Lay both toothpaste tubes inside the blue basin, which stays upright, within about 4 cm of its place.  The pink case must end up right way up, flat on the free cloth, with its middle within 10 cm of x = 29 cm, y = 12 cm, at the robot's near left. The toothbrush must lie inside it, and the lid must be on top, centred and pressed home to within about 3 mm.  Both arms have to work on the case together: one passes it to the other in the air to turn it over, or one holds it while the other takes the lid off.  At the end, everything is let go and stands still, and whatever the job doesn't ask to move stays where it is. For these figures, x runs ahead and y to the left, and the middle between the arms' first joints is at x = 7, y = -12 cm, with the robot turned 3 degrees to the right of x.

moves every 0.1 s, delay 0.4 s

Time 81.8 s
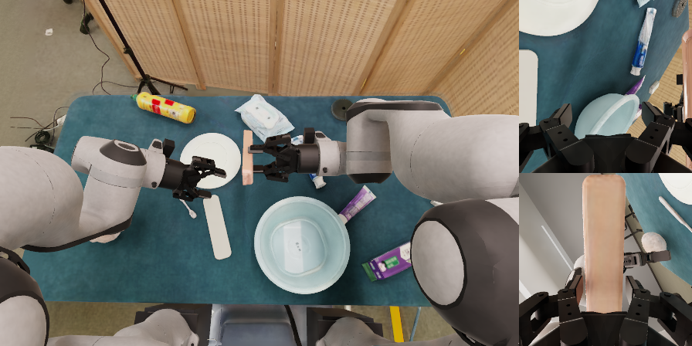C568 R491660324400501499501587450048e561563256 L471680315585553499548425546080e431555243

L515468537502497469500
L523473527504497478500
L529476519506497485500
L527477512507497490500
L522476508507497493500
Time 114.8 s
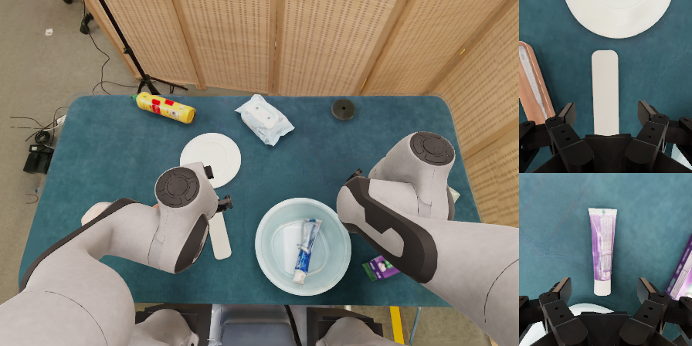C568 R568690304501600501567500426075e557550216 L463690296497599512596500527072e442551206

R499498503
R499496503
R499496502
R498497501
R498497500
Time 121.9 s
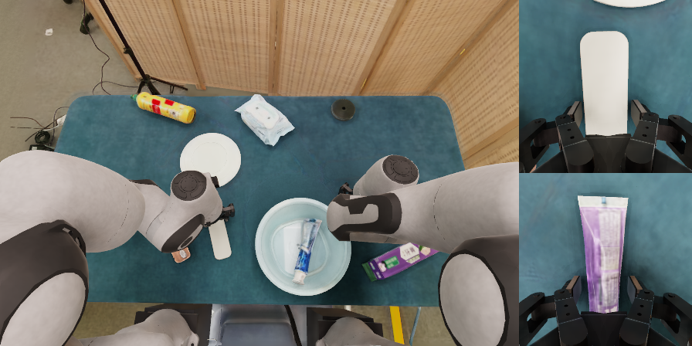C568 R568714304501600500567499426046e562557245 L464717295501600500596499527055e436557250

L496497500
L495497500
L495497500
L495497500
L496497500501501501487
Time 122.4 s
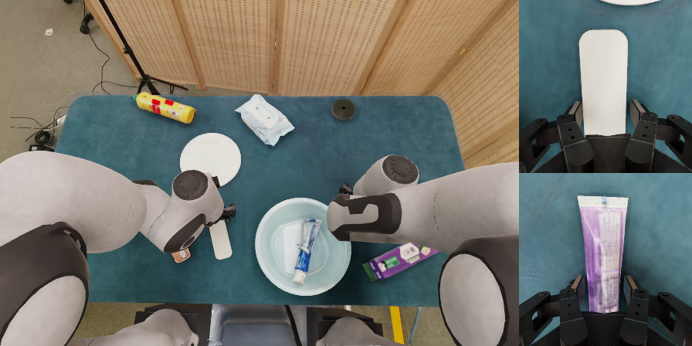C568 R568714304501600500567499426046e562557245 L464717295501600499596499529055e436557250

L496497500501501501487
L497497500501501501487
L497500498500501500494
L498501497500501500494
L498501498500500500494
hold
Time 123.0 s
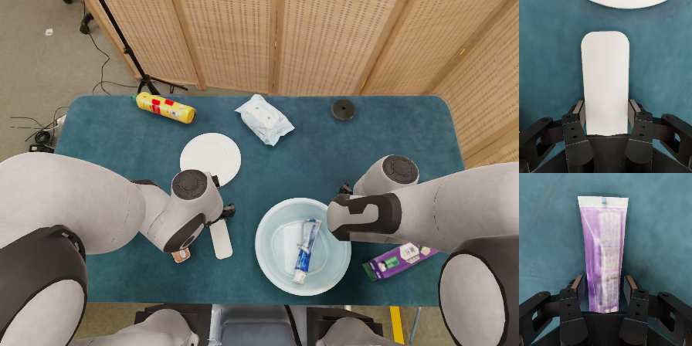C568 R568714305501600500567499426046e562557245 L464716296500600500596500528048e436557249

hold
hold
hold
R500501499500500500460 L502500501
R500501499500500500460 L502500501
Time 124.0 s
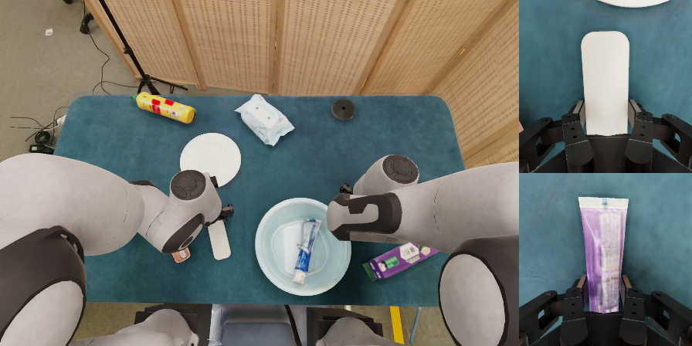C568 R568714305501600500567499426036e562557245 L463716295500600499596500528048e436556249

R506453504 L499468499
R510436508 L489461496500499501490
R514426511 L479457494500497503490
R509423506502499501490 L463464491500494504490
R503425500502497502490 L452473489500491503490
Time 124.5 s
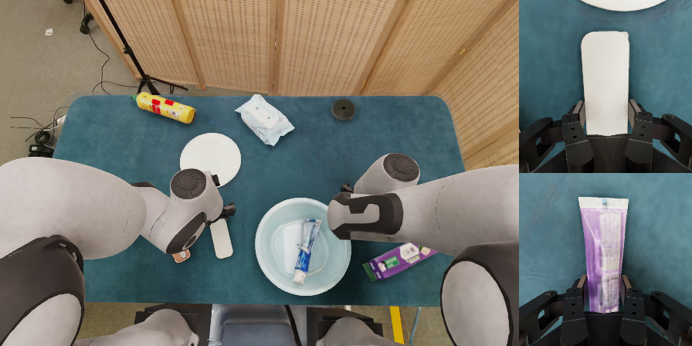C568 R568711305502600498567498426036e562555240 L465713296503600500596497527048e438555243

R481442486501492502490 L443484486500489502490
R461459476501487502490 L436494484499487500490
R438478464501481502490 L434499483498486500490
R423491455500477502490 L433501484497485499490
R417498449500475502490 L445506488497487499490
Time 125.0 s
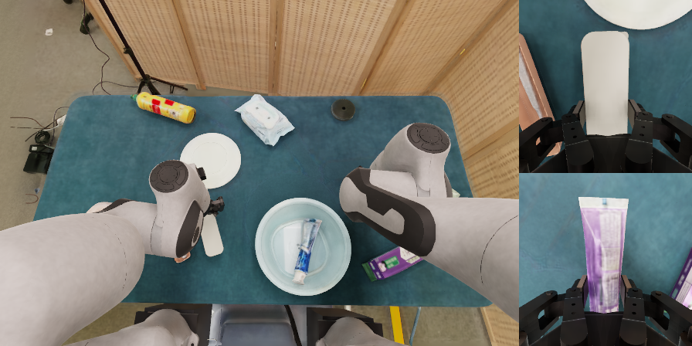C568 R571685307503600498568496427036e558550218 L454701295500600502594499534048e442551225

R418499447500475502490 L457509490498490499490
R421497449500475502490 L475512494498494499490
R423496450500475502490 L489515496499497500490
R431500456500477502490 L497514498
R438504461500480502490 L501514499
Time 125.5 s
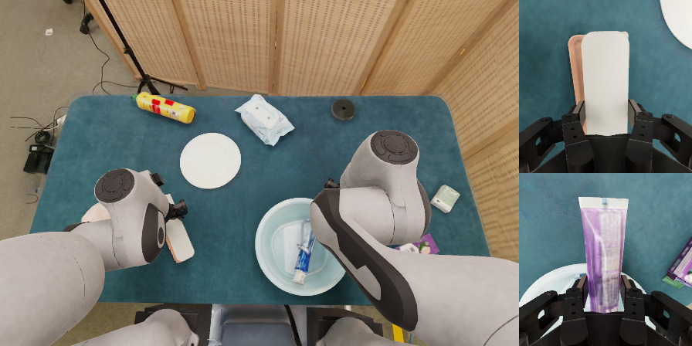C568 R545681294504600497584495446036e556551200 L431701291500600501587500549048e441550219

R459514473500486502490 L502512500497499498490
R476523483500492502490 L502511500497499498490
R489525493500497503490 L502511501497499498490
R494525499 L502510501498499498490
R494520501 L502510502
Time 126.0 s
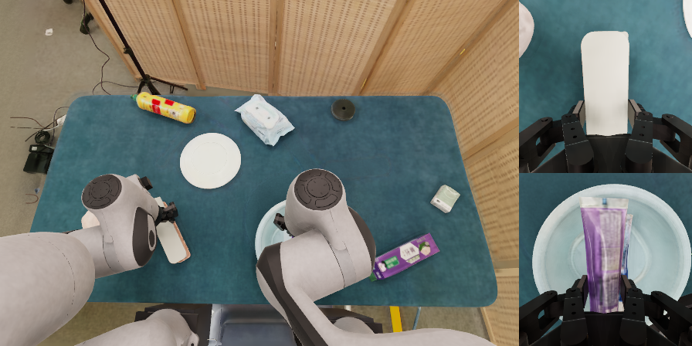C568 R519681277505600497596494473036e559552192 L428702289499600502587500550048e440550220

R493514502 L503508502
R493510502 L503506502
R493507503 L502503502
R493505503
R493505503
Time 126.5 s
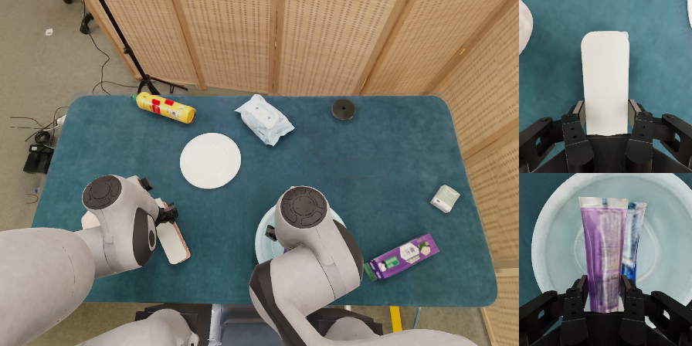C568 R518687275505600497597494476036e558552194 L427704289499600501586500551048e439550223

R495505502 L499498499
R497505502 L499497498
R499503501 L499498498
R501501502 L499498498
R501499502 L499498498
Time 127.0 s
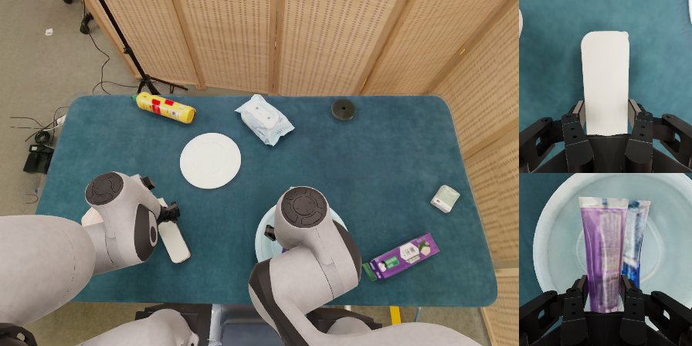C568 R517688275503600497597496475036e557551196 L428705290501600500586499551048e438551227

R501498503 L499498498
R500498502 L499498498
L499498498
L499498498
L499498498
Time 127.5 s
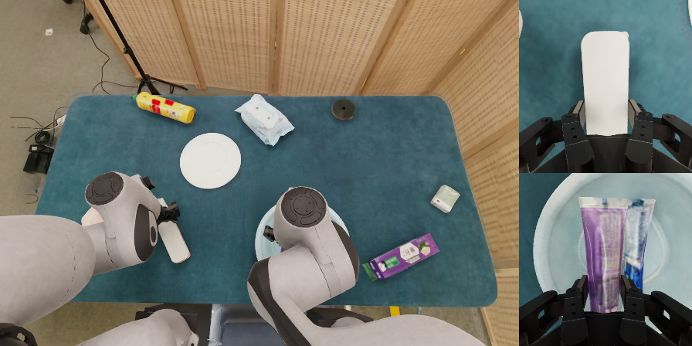C568 R517689276503600497597497475036e556551198 L428705290501600500586499551048e438551227

L499497498
L499497499
L499497499
L500498500
hold
hold
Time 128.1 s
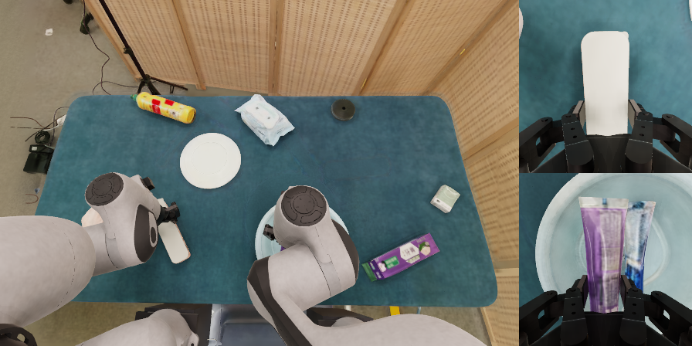C568 R516689276503600497597497475036e556551198 L428705290501600500586499551048e438551226

hold
L502501500
L502501500
L502501499
hold
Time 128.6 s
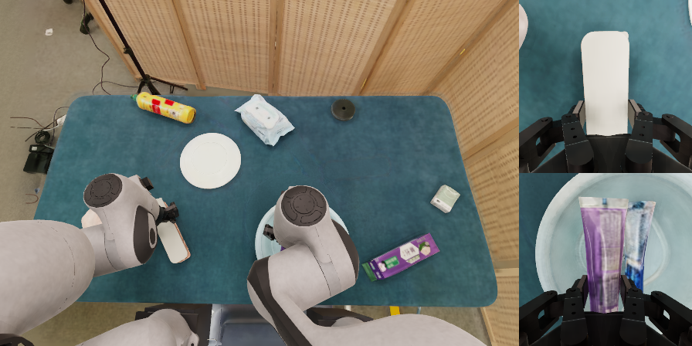C568 R517689276503600497597496475036e556551198 L428705289500600501586500550048e438550225

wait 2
L501503500
L501505500
L501510500
L501514500
L501517500
L501520501
L500520502
L500519503
L501516504
L501513505
L501511506
L501511506
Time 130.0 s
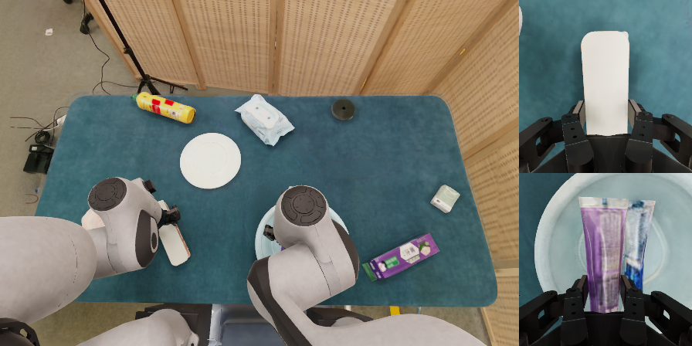C568 R517689276503600497597496475036e556551198 L428708288499600501587500549048e437551228

L501514506
L502518506
L502522506500497498490
L502524505499497497490
L502522505499497496490
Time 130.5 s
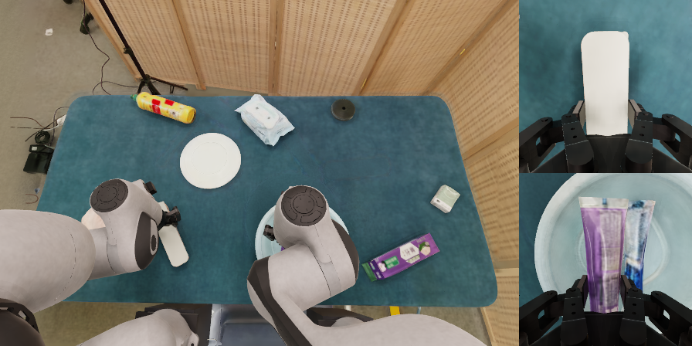C568 R517689276503600497597496475036e556551198 L428709288499600500587501549048e435551231

L502520505499497496490
L503517505499497496490
L500500500500500500490
hold
hold
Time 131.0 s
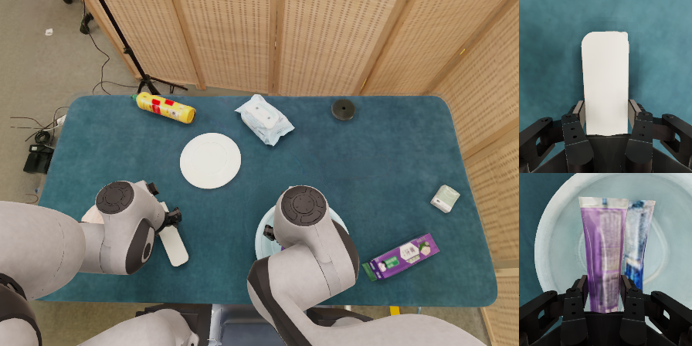C568 R517689276503600497597496475036e556551198 L427711288497600501587502549048e432552234

hold
L497500499
L496500499
L497500499
L497500499
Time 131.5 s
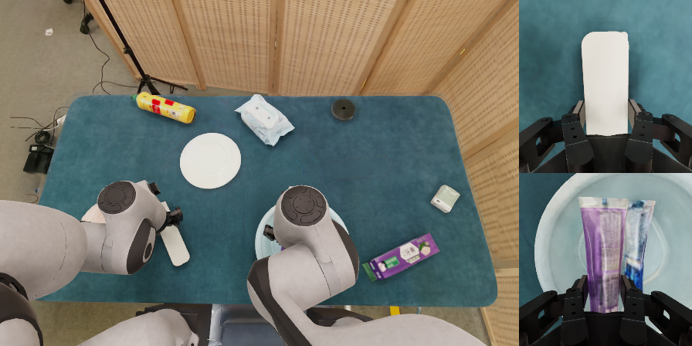C568 R517689276503600497597496475036e556551198 L428711289497600501587502549048e433552234

hold
hold
hold
hold
R501503500 L500502500
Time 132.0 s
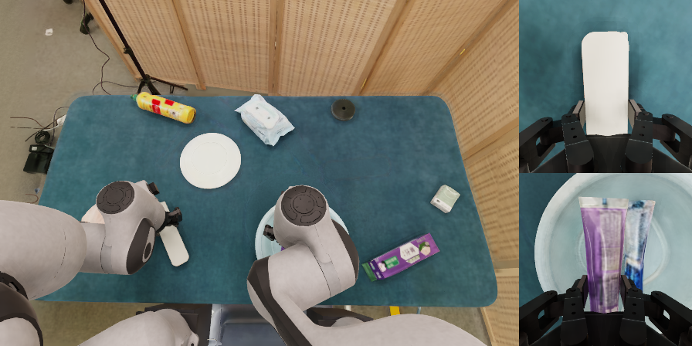C568 R517689276503600497597496475036e556551198 L428711288497600501587502549048e432552234

R501507500 L500503500
R501519499 L500503500500500500527
R501531499 L501503500500499500527
R501544498500500499490 L502496500500499500527
R501554497 L503489501500499500518
R500556498 L504470504500500500515
R500553499497500499490 L505452506500501501510
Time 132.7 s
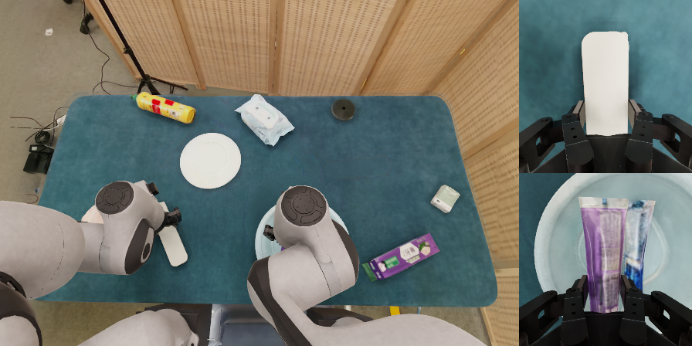C568 R517690276503600497597497475036e555551201 L427711288496600501588503548057e433552233

R500544500 L505432512501501501510
R498535501 L504417519503501502500
R496524503 L503424520504501501500
R495516504 L503438517504501501500
R496511503500499500514 L504463511
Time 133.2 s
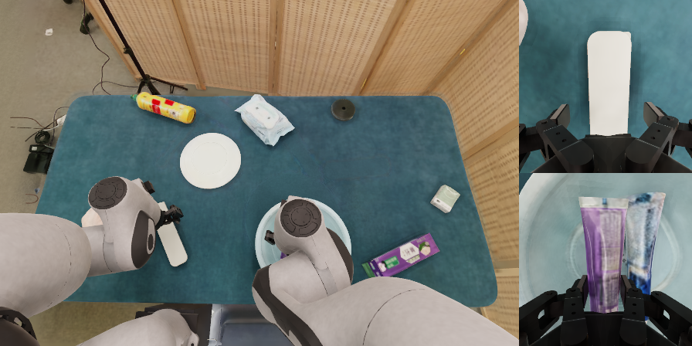C568 R518704274504600497597496475036e550550214 L427704288498600498587503549085e438551223

R497509503500499500513 L505483506
R497509502500499500513 L506496504
R497509501500499500508 L506500504
R499505499 L506501504
R499498498 L506501504
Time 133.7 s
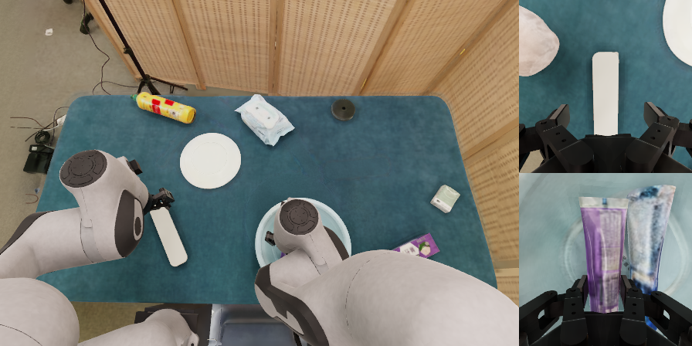C568 R518707275504600496597495474040e548551223 L426683292494600502587504549085e447553198

R500482498 L506501504
R501468498 L505501504
R501449498 L503501504
R501432498 L502501504
R507422500502498501537 L501502503e504499508
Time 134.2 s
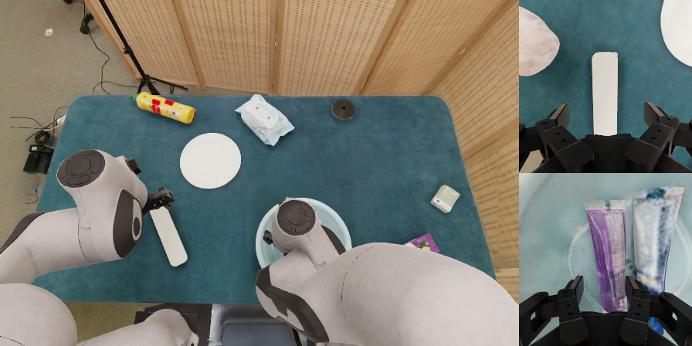C568 R517708276504600496597495475048e548551222 L427682292495600502587503549085e446553196

R513420501502498502537 L500502502e504499506
R527427507502498504535
R538435513501498504523 L497500500
R544448516500497504512 L496499500
R548457519500497503500 L497499500
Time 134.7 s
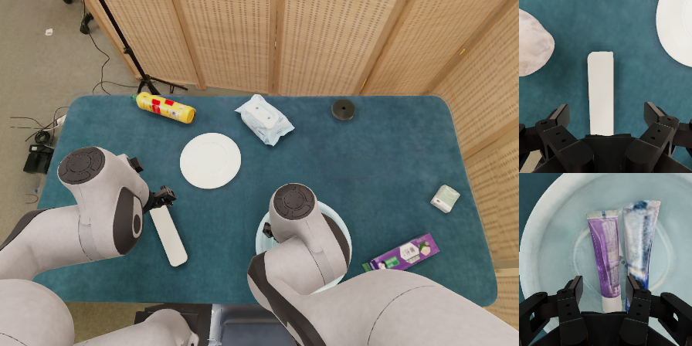C568 R519692279507600495596491473062e553551207 L428682293497600501587502549085e446553197

R537469514499497502500 L498499499
R526476507499496502500
R512484499499496502500
R503488493499496502500
R499491491499496502500
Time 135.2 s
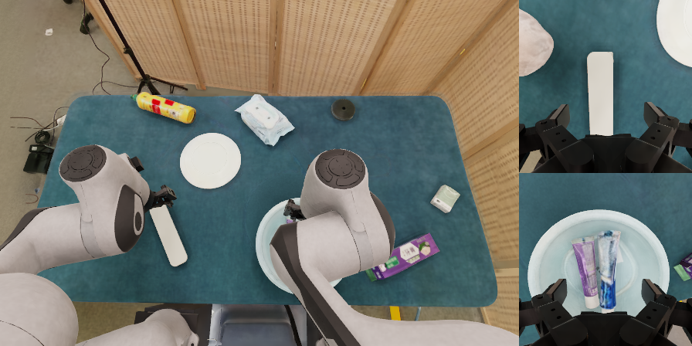C568 R534674288505600497596494472085e559553190 L428683294497600501587503549085e446553199

R499492490499495501500
R499492490499495501500
R499492490499495502500
R498492491499496502500
R498492493
R497495495
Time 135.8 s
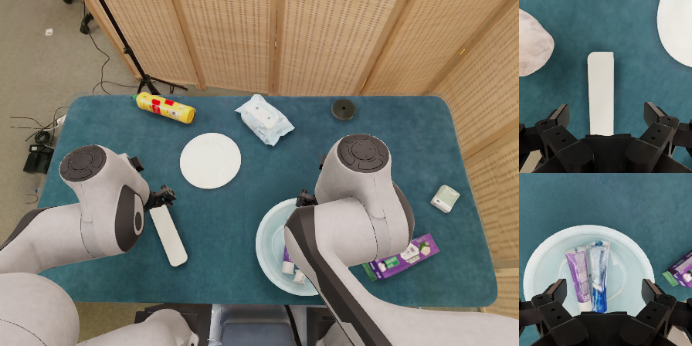C568 R537672290505600496596494472085e559553189 L428683294496600501587503549085e446553199

R496498496
R496502497
R497504497
R498504498
R499503500
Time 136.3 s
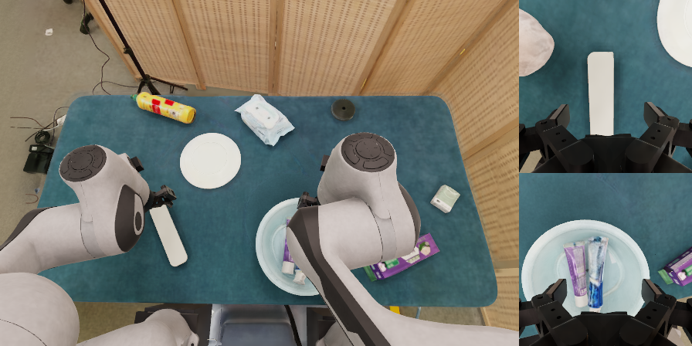C568 R538669289505600496597495476085e560554187 L428683294496600501587503549085e446553199

R498502501
R498501502
R499501503
R499501503
R500501503
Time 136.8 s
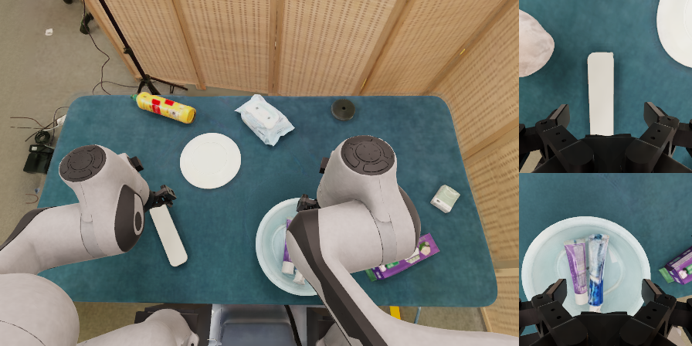C568 R537670287504600495597495476085e560554186 L428683294496600501587503549085e446553199

R500501502
R500501502
hold
hold
hold
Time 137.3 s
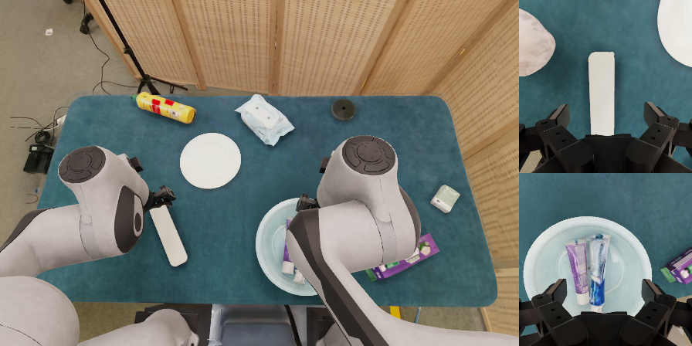C568 R537670288503600496597496476085e560554186 L427683293496600501587503549085e447553198

hold
hold
hold
hold
hold
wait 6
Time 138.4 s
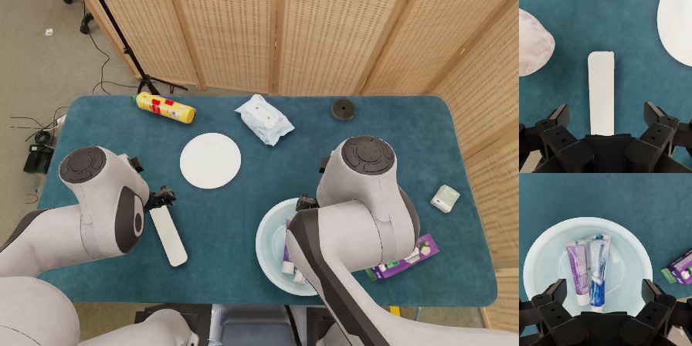C568 R537670288503600496597496476085e560554186 L428683293496600501587503549085e447553198

done
